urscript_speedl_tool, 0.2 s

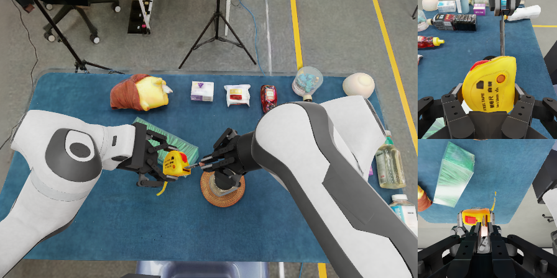R 5 543 148, -71 70 -2, 2 -1 -100, 10. L -90 618 167, 71 71 0, -1 1 -100, 64. Camera 857, 1 93 36, 100 -1 0

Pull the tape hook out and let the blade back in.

speedl(in_tool([-0.001, 0.001, -0.119, 0.00, 0.00, 0.00]), a=5) # right
rq_move(255) # right
speedl(in_tool([0.000, 0.000, 0.000, 0.00, 0.00, 0.00]), a=5) # left
rq_move(183) # left
